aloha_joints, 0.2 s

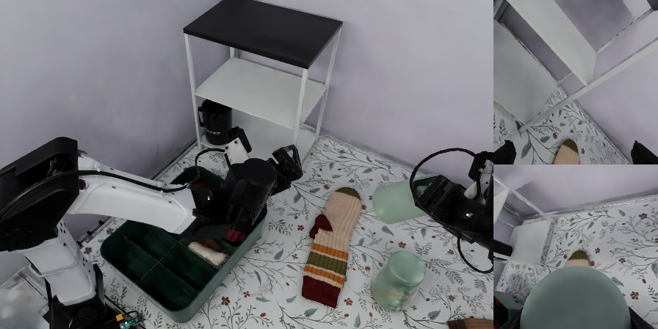R joints 32 119 104 -19 -10 34, 492 -56 211, 61 58 -54, 28 -80 -54, 72. L joints -37 92 49 25 -46 -60, 414 237 205, 96 18 -20, 27 -64 72, 94. Camera -49 -8 755, 56 38 -73, 56 -83 0
[-0.645, 1.603, 0.856, 0.432, -0.807, -1.048, 0.99, 0.557, 2.083, 1.815, -0.323, -0.173, 0.589, 0.76]

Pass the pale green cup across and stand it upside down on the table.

[-0.545, 1.649, 0.810, 0.474, -0.963, -0.729, 1.00, 0.557, 2.241, 2.116, -0.719, -0.089, 0.261, 0.32]
